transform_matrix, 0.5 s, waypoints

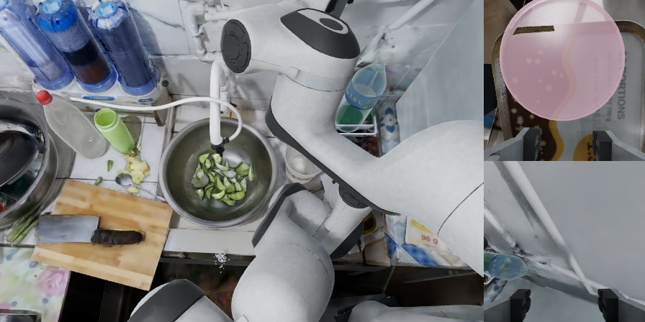R 568 -305 507, 37 -82 -44, 25 -36 90, 60. L 289 -292 96, 3 -14 -99, 100 -4 3, 44. Camera 156 14 1009, 36 -12 -93, -31 -95 0
right matrix: 0.892 0.251 0.375 0.568 0.446 -0.365 -0.817 -0.305 -0.069 0.897 -0.438 0.507; gripper: 0.060
left matrix: 0.049 0.998 0.028 0.289 0.989 -0.044 -0.143 -0.292 -0.141 0.035 -0.989 0.096; gripper: 0.044

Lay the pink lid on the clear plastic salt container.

right matrix: 0.893 0.251 0.375 0.568 0.446 -0.365 -0.818 -0.305 -0.068 0.897 -0.437 0.507
left matrix: 0.546 0.827 0.133 0.286 0.811 -0.481 -0.332 -0.238 -0.211 0.289 -0.934 0.115; gripper: 0.039
